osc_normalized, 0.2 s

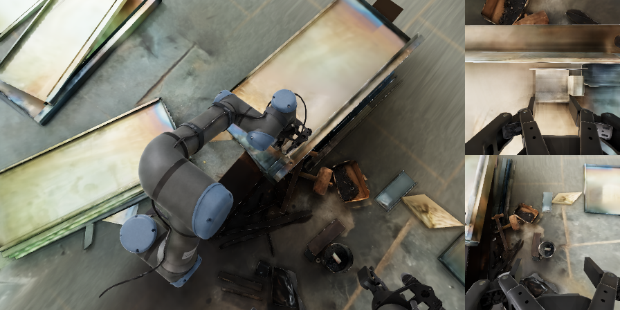R 370 -309 605, 47 2 -89, 2 -100 -1, 88. L 589 142 240, 1 -20 -98, -100 2 -1, 51. Camera 165 15 1511, 19 18 -97, 70 -72 0

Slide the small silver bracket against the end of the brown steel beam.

[0.000, 0.000, 0.000, 0.000, 0.000, 0.000, -1.00, -0.003, -0.015, -0.003, 0.000, 0.000, 0.000, 0.76]
